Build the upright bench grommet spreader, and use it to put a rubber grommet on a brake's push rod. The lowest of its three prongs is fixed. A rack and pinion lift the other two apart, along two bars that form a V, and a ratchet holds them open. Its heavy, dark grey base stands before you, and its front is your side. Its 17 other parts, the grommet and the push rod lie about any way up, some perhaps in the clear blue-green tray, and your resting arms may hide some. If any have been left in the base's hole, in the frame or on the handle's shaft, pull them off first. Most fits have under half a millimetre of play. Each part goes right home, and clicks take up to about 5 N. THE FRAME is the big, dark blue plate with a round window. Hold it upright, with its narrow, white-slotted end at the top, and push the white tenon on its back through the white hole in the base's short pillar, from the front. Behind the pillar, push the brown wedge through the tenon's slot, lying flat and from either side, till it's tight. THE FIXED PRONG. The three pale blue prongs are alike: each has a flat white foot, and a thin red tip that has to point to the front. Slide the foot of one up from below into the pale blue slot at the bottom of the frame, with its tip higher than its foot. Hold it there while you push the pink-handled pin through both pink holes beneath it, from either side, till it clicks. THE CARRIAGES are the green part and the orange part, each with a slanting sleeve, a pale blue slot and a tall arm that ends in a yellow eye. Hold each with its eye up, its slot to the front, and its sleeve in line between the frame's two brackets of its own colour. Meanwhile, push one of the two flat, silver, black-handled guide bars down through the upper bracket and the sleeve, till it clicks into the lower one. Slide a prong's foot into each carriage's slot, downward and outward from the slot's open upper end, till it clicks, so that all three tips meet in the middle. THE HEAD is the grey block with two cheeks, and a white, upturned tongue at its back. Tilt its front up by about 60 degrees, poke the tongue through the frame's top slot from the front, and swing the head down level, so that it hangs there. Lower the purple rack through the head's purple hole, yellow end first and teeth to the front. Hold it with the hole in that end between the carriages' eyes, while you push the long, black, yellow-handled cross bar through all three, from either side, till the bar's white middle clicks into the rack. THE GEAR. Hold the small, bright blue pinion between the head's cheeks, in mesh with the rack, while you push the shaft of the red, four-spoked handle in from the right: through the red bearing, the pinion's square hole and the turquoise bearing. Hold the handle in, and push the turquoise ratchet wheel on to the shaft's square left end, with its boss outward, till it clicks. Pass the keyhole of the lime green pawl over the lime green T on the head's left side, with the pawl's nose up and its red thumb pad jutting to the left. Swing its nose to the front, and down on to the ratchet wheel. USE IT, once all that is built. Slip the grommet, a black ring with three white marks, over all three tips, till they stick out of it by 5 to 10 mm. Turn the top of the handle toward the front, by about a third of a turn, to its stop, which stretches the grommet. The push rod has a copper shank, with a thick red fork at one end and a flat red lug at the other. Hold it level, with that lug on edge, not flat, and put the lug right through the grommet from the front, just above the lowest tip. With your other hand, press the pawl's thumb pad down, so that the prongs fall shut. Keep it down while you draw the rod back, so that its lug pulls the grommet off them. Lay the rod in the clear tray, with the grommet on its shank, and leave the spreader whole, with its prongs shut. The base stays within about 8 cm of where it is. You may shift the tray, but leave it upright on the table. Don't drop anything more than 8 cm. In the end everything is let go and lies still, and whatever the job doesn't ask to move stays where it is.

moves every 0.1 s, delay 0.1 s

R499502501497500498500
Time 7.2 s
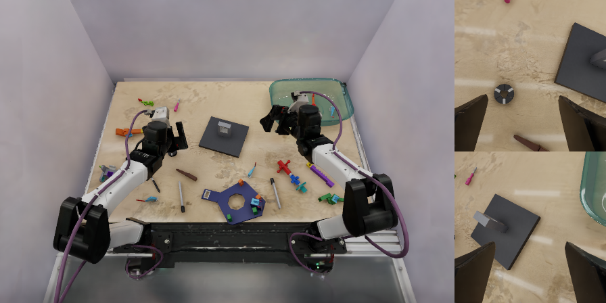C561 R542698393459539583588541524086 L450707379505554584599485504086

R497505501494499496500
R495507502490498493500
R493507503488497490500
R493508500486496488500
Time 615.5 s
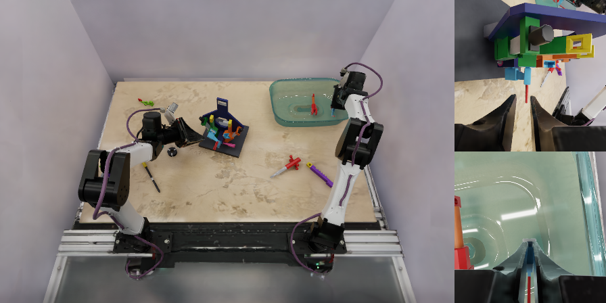C561 R623730438513574566598500481008 L477711381581535548547413483017

R500494500
hold
R500505499
R500506500
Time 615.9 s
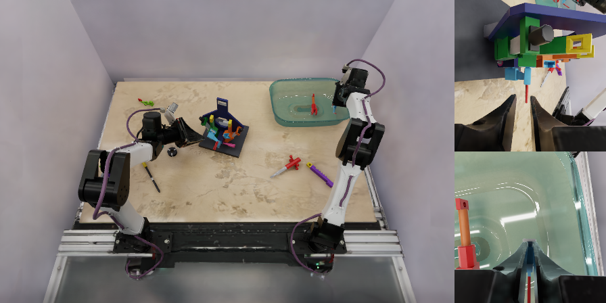C561 R623726438513572568598500481008 L477711381581535548547413483017

R500506500
R500505500
R500505500
R500505500
R500505500
R500505500
R500493499
R500481498
R496466487498502500492
R492455476498503500492
R489458462497505501492
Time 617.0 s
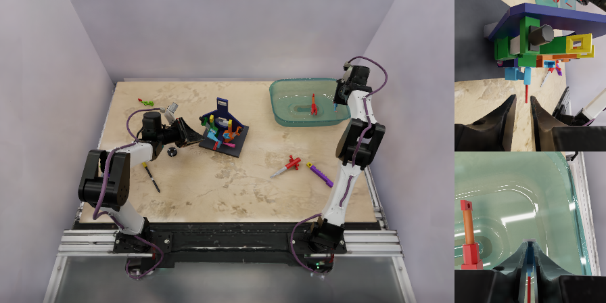C561 R623722438514573567598500480008 L477711381581535548547413483017

R487458456498505500492
R488470464498504500492
R488483464498504500492
R486495461496505500492
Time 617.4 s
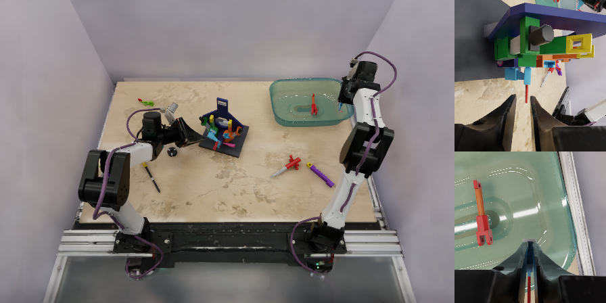C561 R621708427517573566597499476008 L477711381581535548547413483017

R485504462495504501492
R486500463498505500492
R486497464501506499492
R487500463501506499492
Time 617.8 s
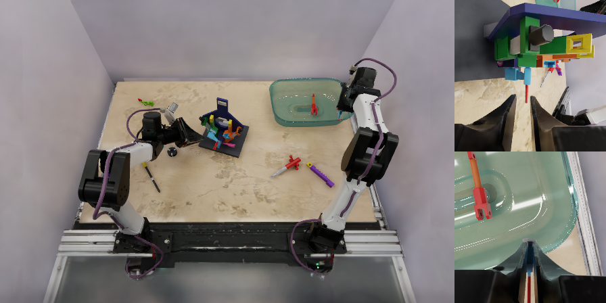C561 R618709415520577561596499471008 L477711381581535548547413483017

R488506467503507499492
R489513472504508499492
R489522470504509499492
R492517481503506499492
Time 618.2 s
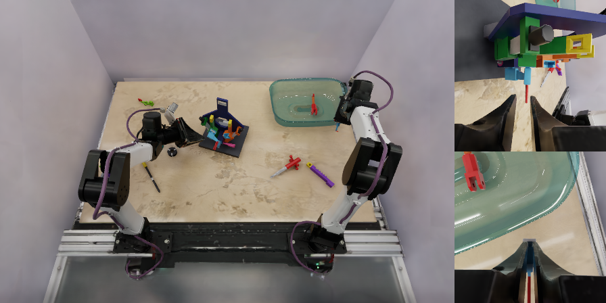C561 R614712402524578558593498465008 L477711381581535548547413483017

R494519486505507499492
R496522491507508498492
R495529487506508499492
R494534487505508499492
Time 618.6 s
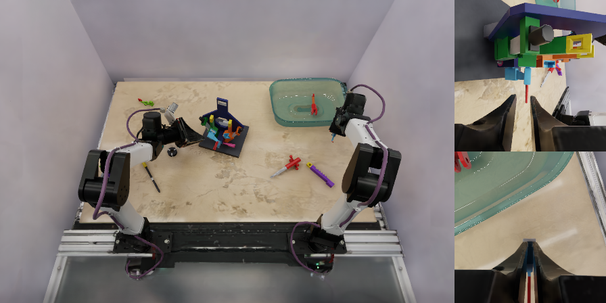C561 R612720394528578557591498458008 L477711381581535548547413483017

R495533491507508499492
R497526497507506498492
R498519501507504498492
R501507507507503498492
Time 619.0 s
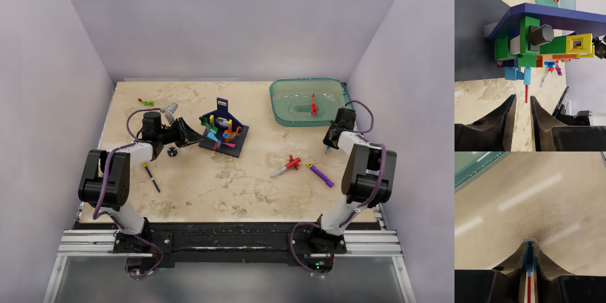C561 R610731389531577555588499452008 L477711381581535548547413483017

R501506507505502498492
R499508503
R498511500
R497513498
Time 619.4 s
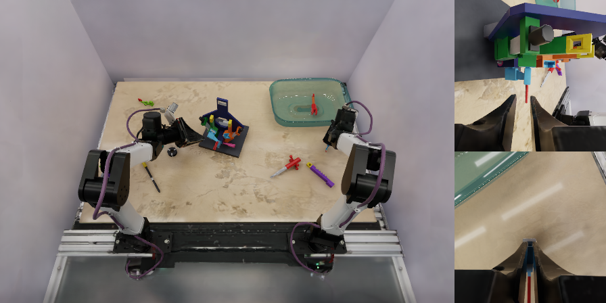C561 R611730391533573559587501451008 L477711381581535548547413483017

R497515497
R497516496
R497516495
R497516495
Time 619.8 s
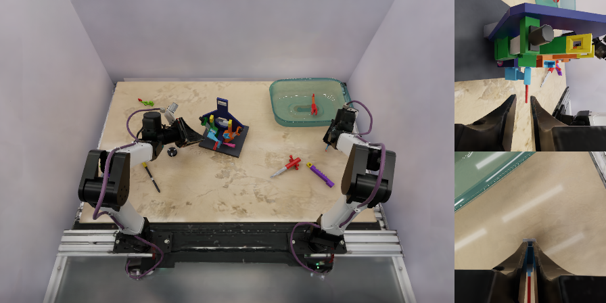C561 R611730392534572560587501450008 L477711381581535548547413483017

R497516495497500500492
R497515495497500500515
R497514495497500500515
R498509497498500500513
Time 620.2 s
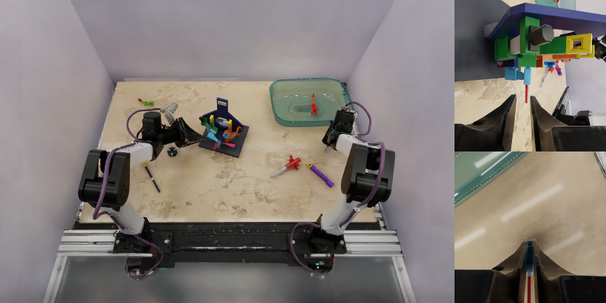C561 R611732391534573559587500450015 L477711381581535548547413483017

R499504499
hold
hold
hold
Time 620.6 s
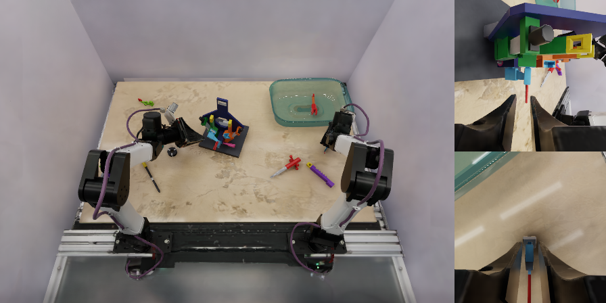C561 R610734391534574559587500450022 L477711381581535548547413483017

R498496497
R496492493
R494489490
R494484488
R494478487
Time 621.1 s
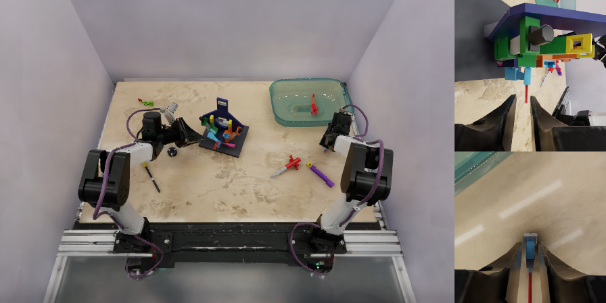C561 R609734389534574558587499451022 L477711381581535548547413483017

R494476487
R494476486
R494477485
R494477478495500502500
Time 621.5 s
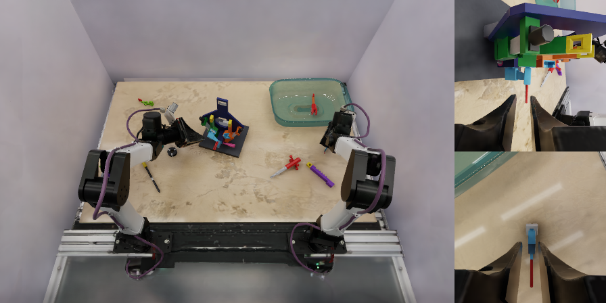C561 R608729388534573560587500451022 L477711381581535548547413483017

R495476472491499503500
R497479467486499506509
R499481466484499508509
R499483469482499510514
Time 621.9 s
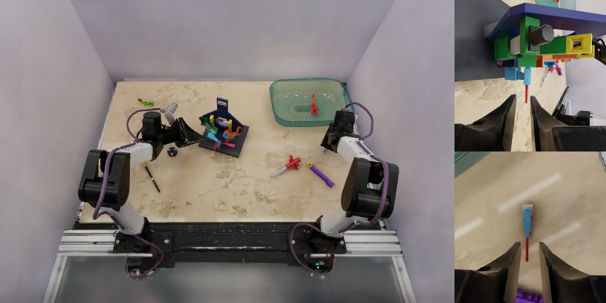C561 R606725381532578554587498451027 L477711381581535548547413483017

R499486469481499511508
R497484479480499512508
R496486487480498513500
R496491499479498513500
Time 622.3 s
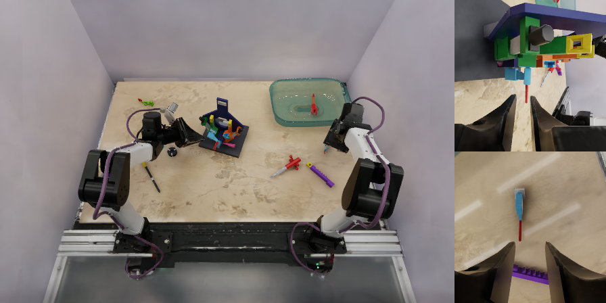C561 R607719378527586543587498450039 L477711381581535548547413483017

R496495501480499513500
R496495500482499511500
R496500497486500510500
R497503493489500508500
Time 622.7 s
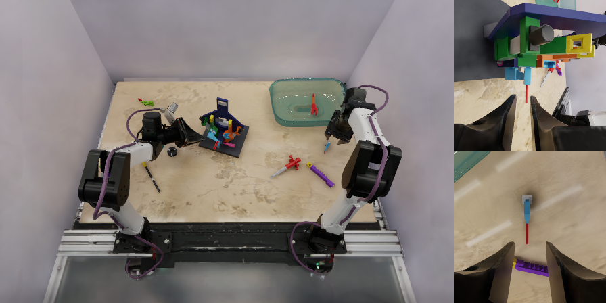C561 R607718384519593530587498451040 L477711381581535548547413483017

R498505493491501507500
R499505495493501506500
R500503498495501505500
R500501499496501505500
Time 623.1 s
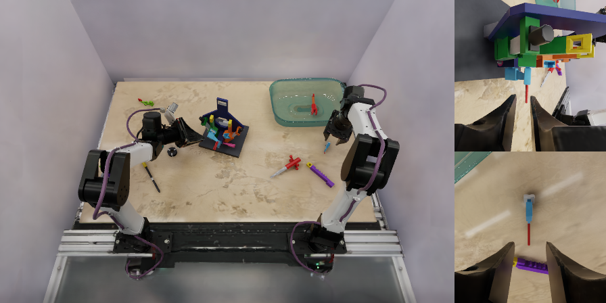C561 R607721384516596524587497452040 L477711381581535548547413483017

R500500499496501505500
R500500500496501505500
R500499497496501505500
R500497495497501505500
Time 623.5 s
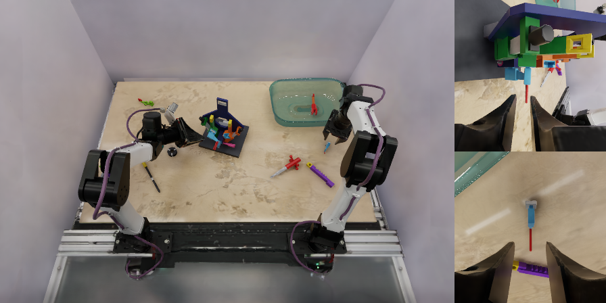C561 R607722386515596522587497452040 L477711381581535548547413483017

R499495493497501504500
R500494493498501504500
R500494493498501504500
R500494494498501504500
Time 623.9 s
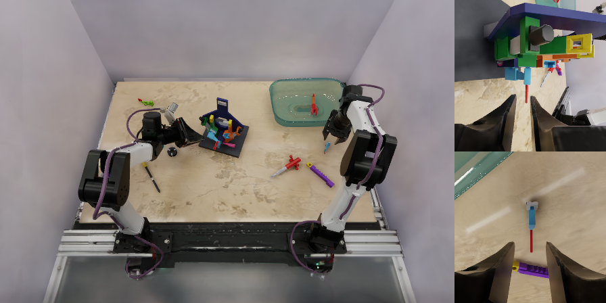C561 R607723386514597521587498452040 L477711381581535548547413483017

R500494494498501503500
R499496496
R498499496
R499500498
